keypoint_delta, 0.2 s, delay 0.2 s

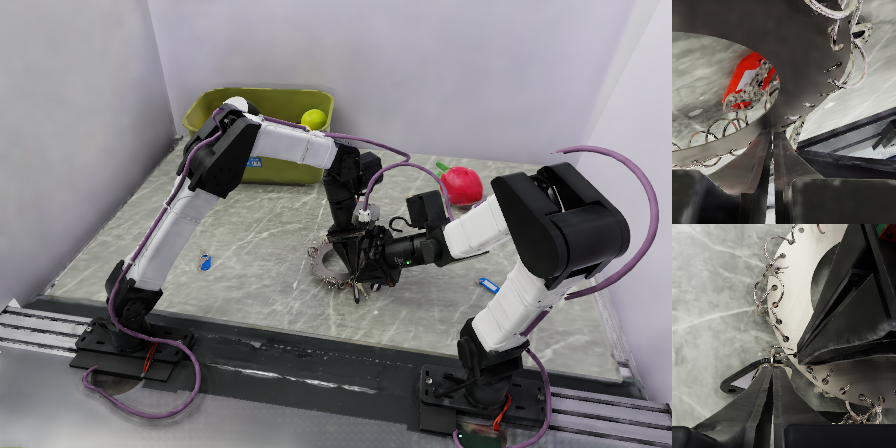R 47 650 650, -83 49 27, 29 -5 96, 1. L 37 667 686, 26 90 -35, 91 -35 -23, 3. Camera 705, 0 62 78, 100 0 0

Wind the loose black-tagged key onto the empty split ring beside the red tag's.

R500499503499497502497498494 L500500500495501500503498498
